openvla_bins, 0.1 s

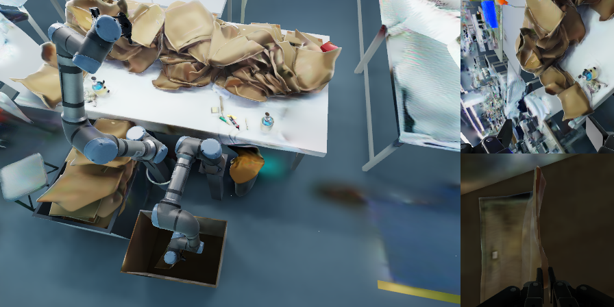R -378 766 1813, 0 35 94, 90 42 -16, 9. L -542 -513 1000, -52 -38 77, 13 85 51, 88. Camera 2162, 1 -45 -89

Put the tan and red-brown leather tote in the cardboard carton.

135 136 135 128 128 128 1 128 128 128 128 128 128 255
